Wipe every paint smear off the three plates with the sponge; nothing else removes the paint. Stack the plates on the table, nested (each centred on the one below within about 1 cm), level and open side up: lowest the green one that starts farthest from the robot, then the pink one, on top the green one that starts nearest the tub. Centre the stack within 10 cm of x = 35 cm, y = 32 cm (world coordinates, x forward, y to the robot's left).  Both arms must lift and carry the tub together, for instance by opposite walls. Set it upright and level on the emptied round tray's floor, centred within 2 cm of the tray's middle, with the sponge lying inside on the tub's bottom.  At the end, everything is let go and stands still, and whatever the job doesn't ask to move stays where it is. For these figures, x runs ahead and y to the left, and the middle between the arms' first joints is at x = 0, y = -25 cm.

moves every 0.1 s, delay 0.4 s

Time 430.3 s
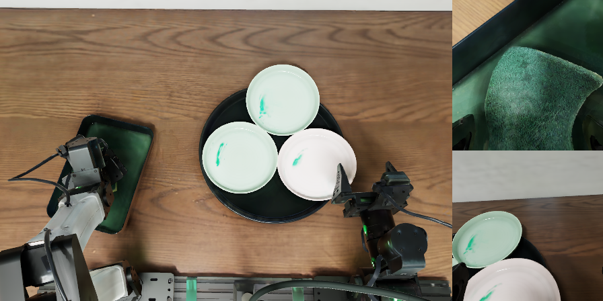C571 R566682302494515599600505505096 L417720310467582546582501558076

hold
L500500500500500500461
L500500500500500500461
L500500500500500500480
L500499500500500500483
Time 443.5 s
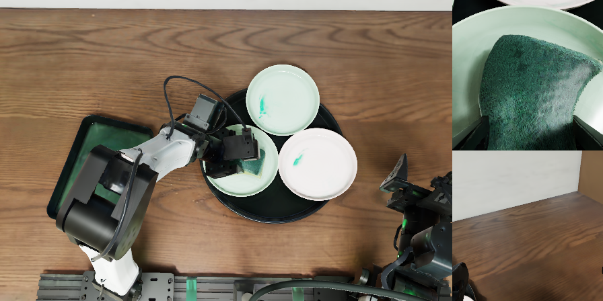C571 R593670298536516592593505463096 L507720315559581499502497400054

L490504503505499500490
L488505492503486501490
L485504482500477502490
L486505477496475504490
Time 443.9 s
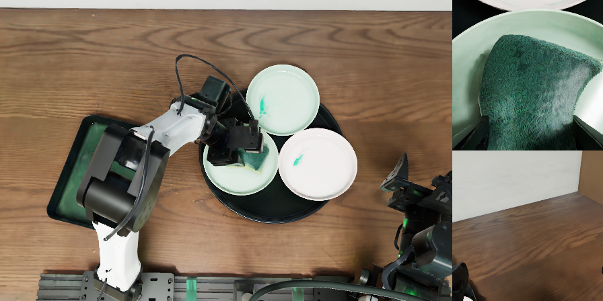C571 R593670298536516592593505463096 L508720320556581487484495401054

L488507478493476506490
L496500490494483506490
L500491501496488505490
L499480506498493504490
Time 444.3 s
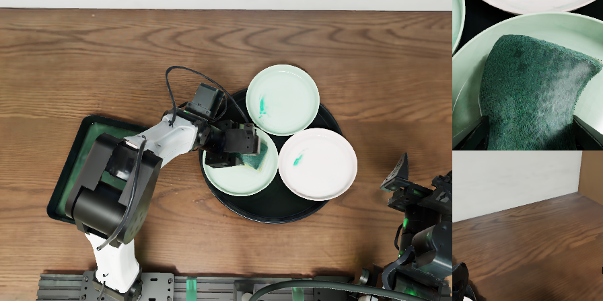C571 R593669298536516592593505463096 L507719319561579499493504400054

L499469509501496502490
L508455511505501500490
L516444513507506497490
L540453512508508494490
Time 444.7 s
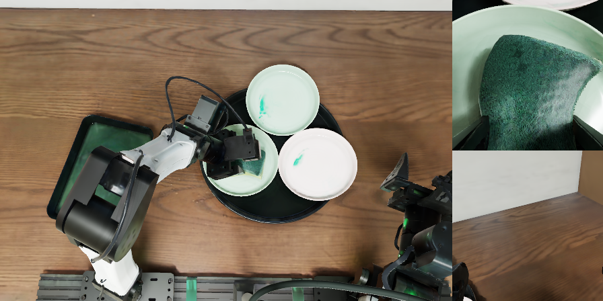C571 R593669298536516592593505463096 L506720314558582500506496400054

L559466509507508491490
L571480501503508490490
L573493499498505491490
L565497499496503492490
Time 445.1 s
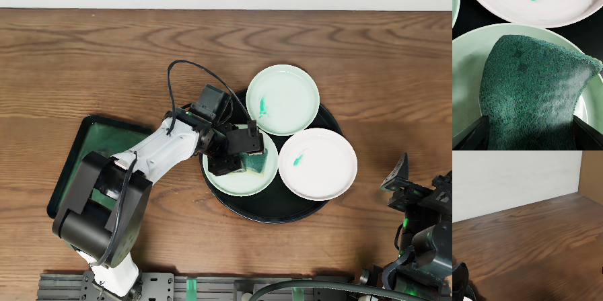C571 R593669298536516592593505463096 L509710315556583496504492400054

L560495500496502492490
L549492503497501493490
L540492504498500494490
L524493504499499496490
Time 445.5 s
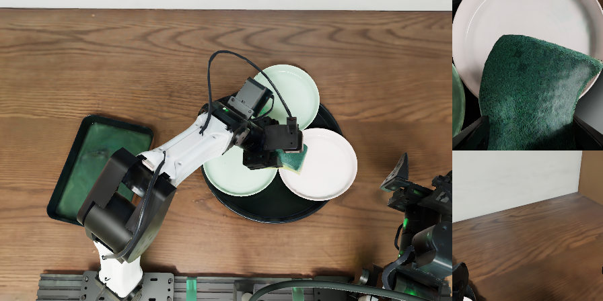C571 R593669298536516592593505463096 L531705314563577492491497400054

L513493505500498497490
L507494505501498498490
L506494506501498498490
L506494506
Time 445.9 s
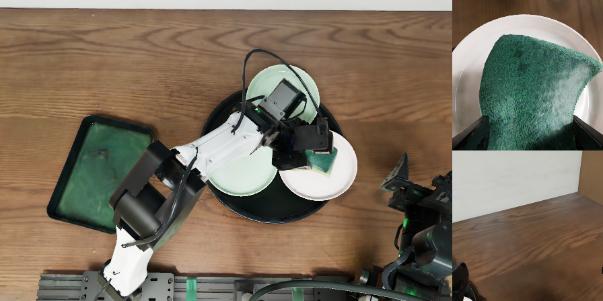C571 R593669298536516592593505463096 L546705313566574487487494401054

L506494506
L504495505
L502498503
hold
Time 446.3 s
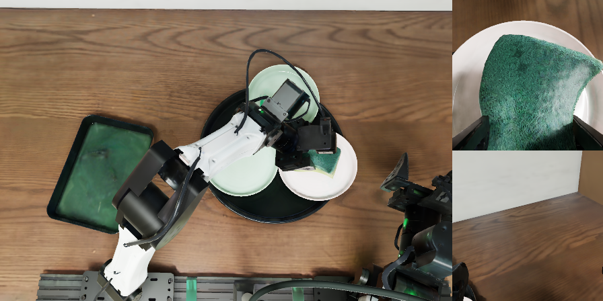C571 R593669298536516592593505463096 L547705313567573486487493401054

hold
hold
hold
hold
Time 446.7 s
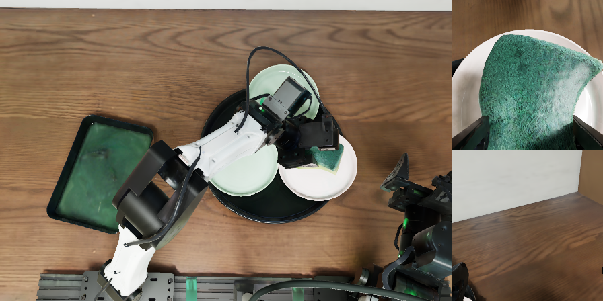C571 R593669298536516592593505463096 L549704314568572488488494401054

L504510503501504500490
L507520506502508499490
L510532507502512499490
L510537507502515498490
L507530504502512498490
L503522499502509498490
L500509498502505498490
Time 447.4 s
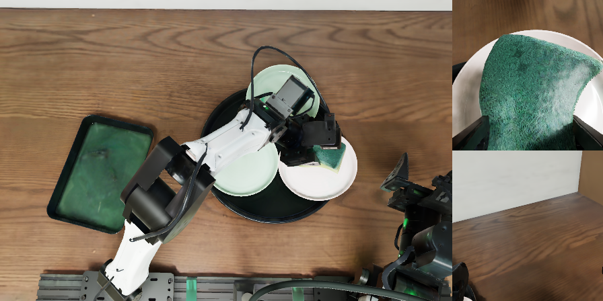C571 R593669298536516592593505463096 L551707316568572486485494401054

L499505499501503499490
L494506495499498501490
L490507492498493501490
L485508484496484503490
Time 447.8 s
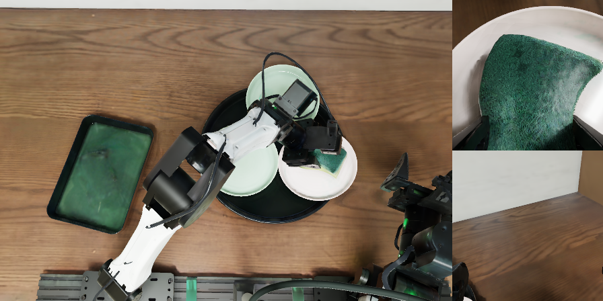C571 R593669298536516592593505463096 L554717317567571480475496403054

L481508475493477505490
L483509472490476508490
L487509473490478508490
L491508486493489507490
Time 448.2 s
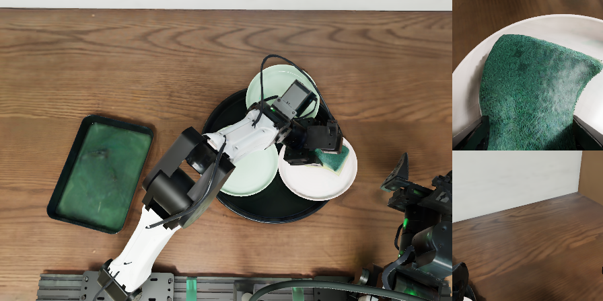C571 R593669298536516592593505463096 L555716318571568484477501403054

L494508496496498506490
L496507507500510505490
L500506516503519502490
L500506517505522499490
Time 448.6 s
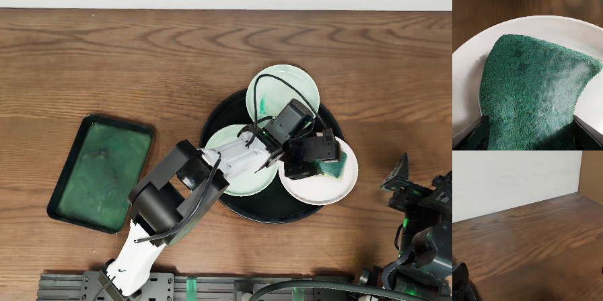C571 R593669298536516592593505463096 L554716312573568494496496400054

L494506517506521498490
L489507506504510499490
L488507497503500499490
L486507486499488501490
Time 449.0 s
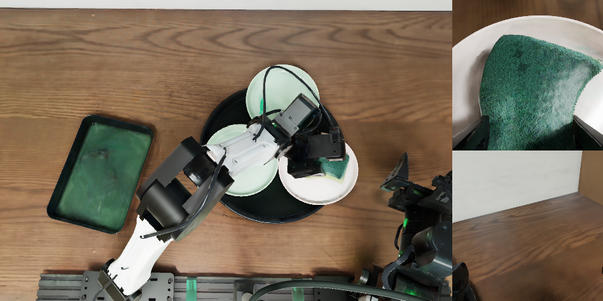C571 R593669298536515592593505463096 L556716313568572486487492401054

L480507477494479504490
L481508476491477507490
L486508476491479508490
L494501486493485507490
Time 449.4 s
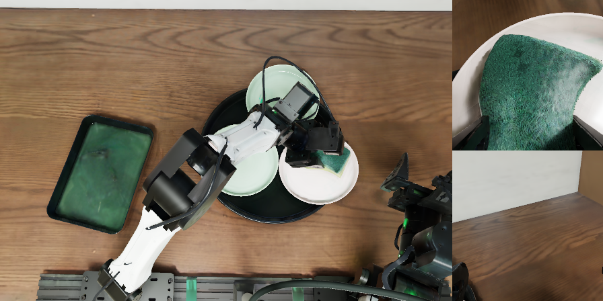C571 R593669298536515592593505463096 L556716317571569484478499402054

L498492495495490507490
L496482500497494505490
L495470503500497503490
L491455512504500500490
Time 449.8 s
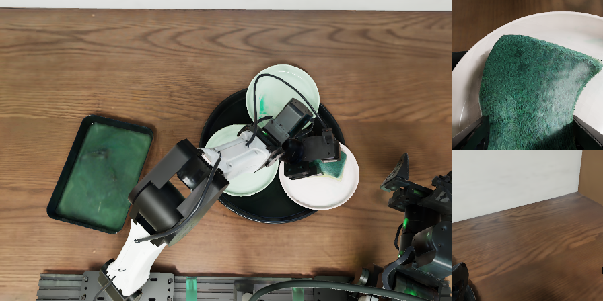C571 R593669298536515592593505463096 L554716312573568494496496400054

L487441522508501498490
L481446544514493497490
L472460563517485498490
L463477571516478502490
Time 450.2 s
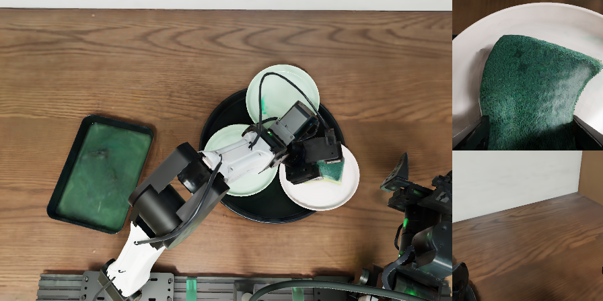C571 R593669298536515592593505463096 L553716310567574491502487401054

L460486574515474505490
L463487570515474505490
L465489566514475505490
L469495554510478505490
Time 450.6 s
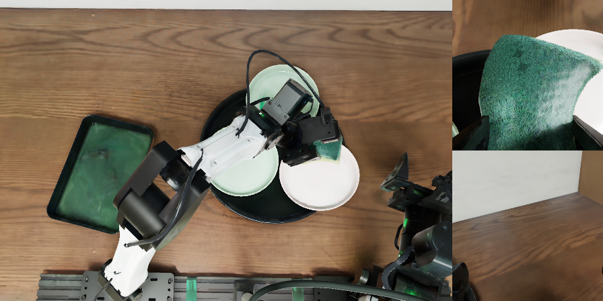C571 R593669298536515592593505463096 L548706322568573503509495401053

L472500545507481505490
L479504529504487505490
L484503517502491504490
L489501511502494503490
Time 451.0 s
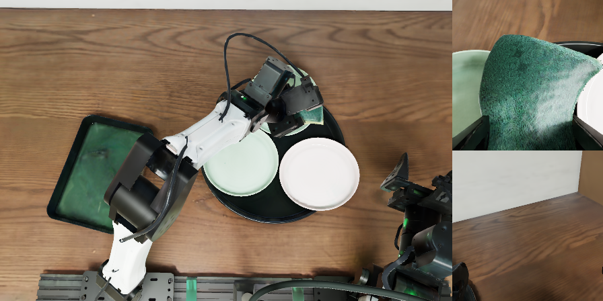C571 R593669298536515592593505463096 L539702342563572528531510406053

L491499509502495502490
L491499508502496502490
L491500507502496502490
L492499507501497501490
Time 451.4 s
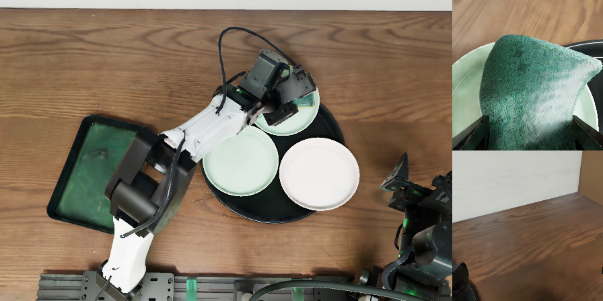C571 R593669298536515592593505463096 L535703349558573537541514410053

L494499505
L497499502
hold
hold
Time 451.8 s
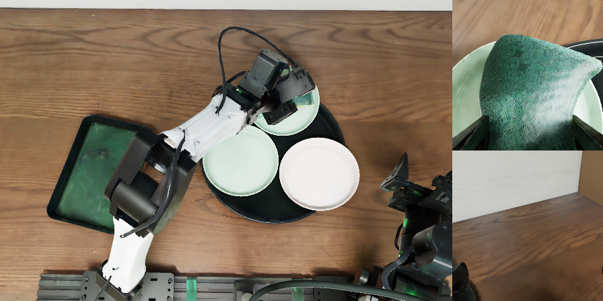C571 R593669298536515592593505463096 L534703350556573539542515411053

hold
hold
L499508505501504501490
L498517512501508502490
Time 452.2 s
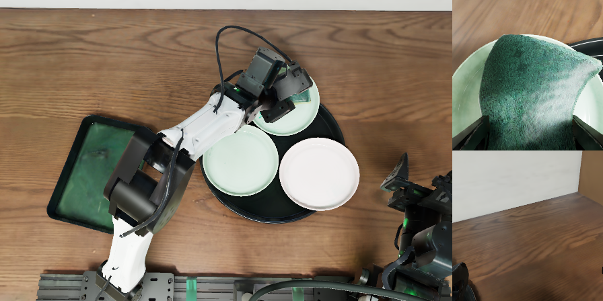C571 R593669298536515592593505463096 L533703352555573540544516412053

L497529518501512503490
L495538519500515504490
L498535511500513503490
L502527504500511501490
L505514498500509499490
L506505498501506498490
L503504494500500498490
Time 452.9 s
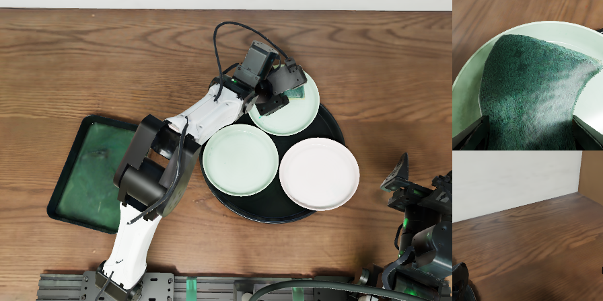C571 R593669298536515592593505463096 L531711359555575538538518409053

L501507489499495498490
L501512479497487497490
L500513471495479496490
L503512469494478497490
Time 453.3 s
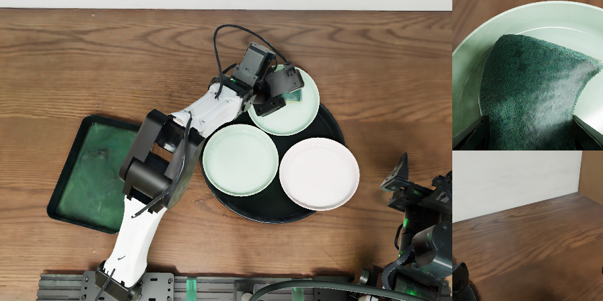C571 R593669298536515592593505463096 L532714360557574536533519408053

L505513471493480498490
L502510484494491500490
L497507495495500503490
L493504505497512505490
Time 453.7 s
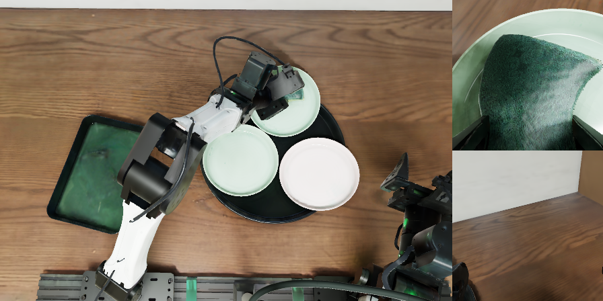C571 R593669298536515592593505463096 L532715358556569546546520413053

L494501512499521506490
L493500515501523504490
L493503510502523504490
L499506495501514501490
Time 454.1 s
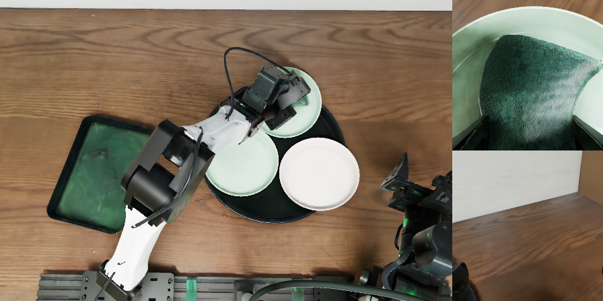C571 R593669298536515592593505463096 L535716354552572547553516417053

L503507487500504499490
L505510478498492497490
L503513470496482496490
L505512468494480497490
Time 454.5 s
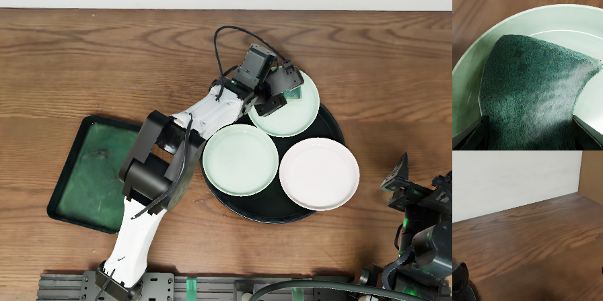C571 R593669298536515592593505463096 L531715360555574539539518410053

L507512470493482498490
L505503484494487499490
L504492496496492500490
L500479496497497501490
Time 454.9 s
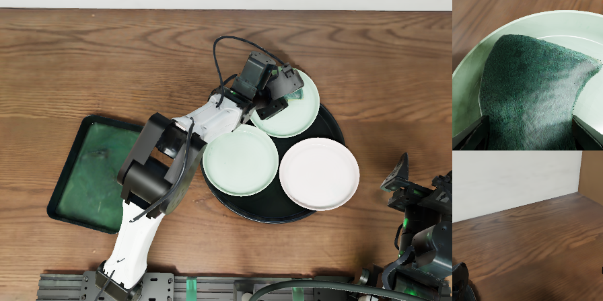C571 R593669298536515592593505463096 L532715358555570546547520414053

L502466495
L491453488501502500490
L481440484503504499490
L461446478503499497490
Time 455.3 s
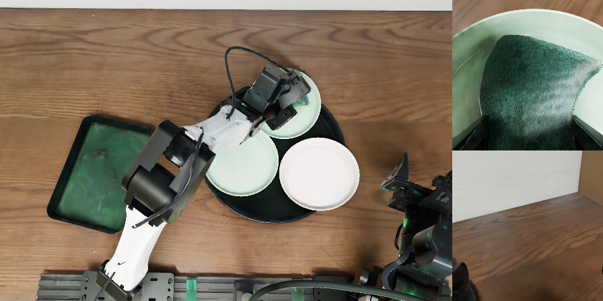C571 R593669298536515592593505463096 L535716354550572547556514419053

L441467471501495498490
L427492467496491500490
L426501467495490500490
L429499466495489499490
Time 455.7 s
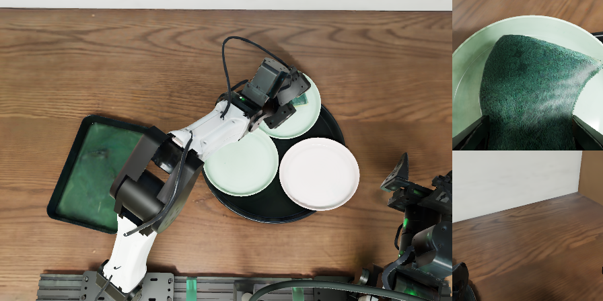C571 R593669298536515592593505463096 L531706351548574546557514419053

L431495466496489497490
L431494466496489497490
L431498464495489497490
L432502463494490498490
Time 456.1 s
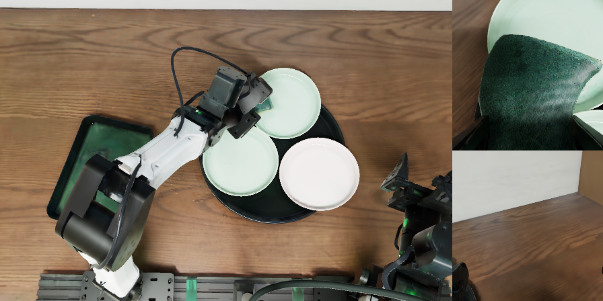C571 R593669298536515592593505463096 L507702342542576550566512426053

L433503462495491498490
L434503462495492498490
L436503462495493498490
L438504462496494498490
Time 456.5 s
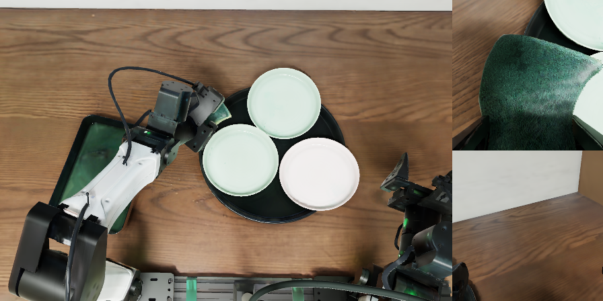C571 R593669298536515592593505463096 L482699334534577554578508438053

L440505463496495498490
L442505463496496498490
L445505465497497498490
L453512470499499499490
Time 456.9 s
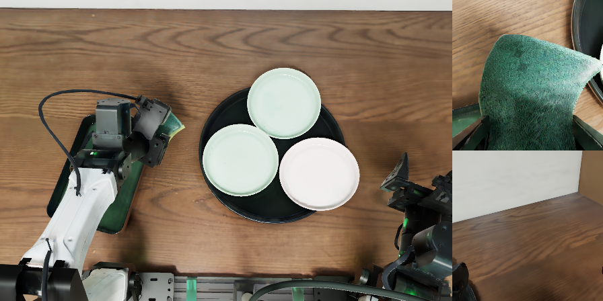C571 R593669298536515592593505463096 L455698324525580555588504453053

L460519475500500499490
L481533483500504498490
L498547487499506497490
L511549490498507496490
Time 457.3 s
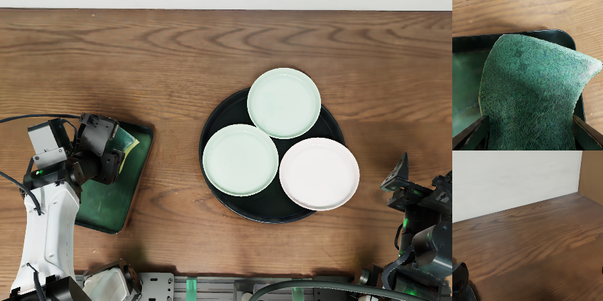C571 R593669298536515592593505463096 L430699314517583553595501468053

L513546489498505495490
L513537490498504496490
L513532489498503495490
L513521490498503495490
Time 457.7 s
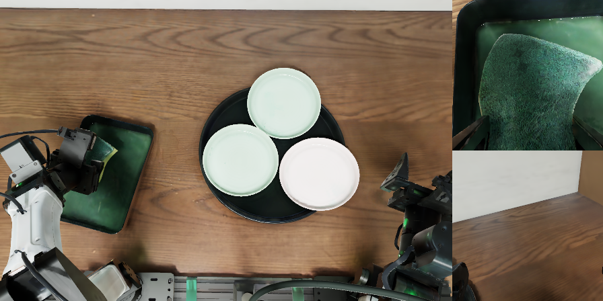C571 R593669298536515592593505463096 L419708311513583554596504471053

L513514490498503496490
L512508491499503496490
L511507491499503496490
L511507492499503496490
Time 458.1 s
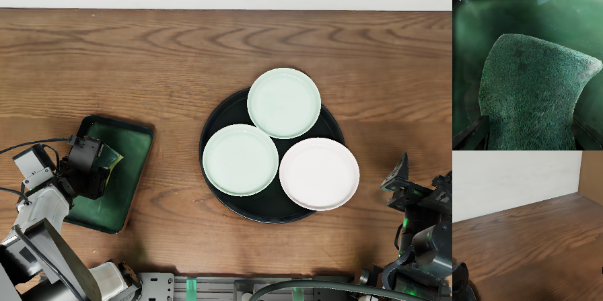C571 R593669298536515592593505463096 L420718311514583554595503469053

L511507492499503496490
L510506493500502497490
L506504495
L504502497
L502501498
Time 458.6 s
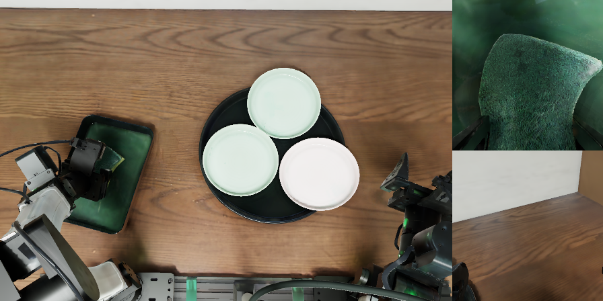C571 R593669298536515592593505463096 L421720310516583553595502469053

hold
hold
hold
hold
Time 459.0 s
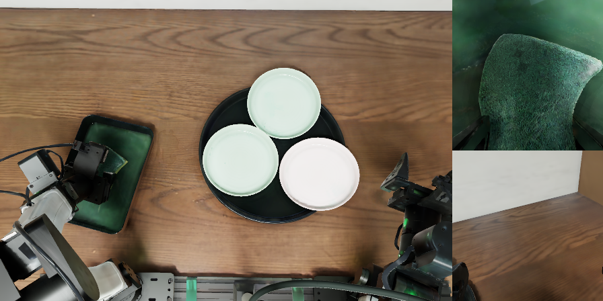C571 R593669298536515592593505463096 L422721309518583553594500467053

hold
L499499500500500500523
L499499500500500500523
L499498500500500500516
L499498501
L497490507
L495482513
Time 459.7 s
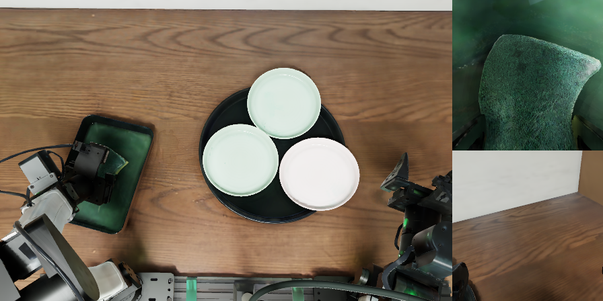C571 R593669298536515592593505463096 L423721308519583553594499467067

L493468516
L492458517504500503500
L500447517504499503500
L509441520504498501500
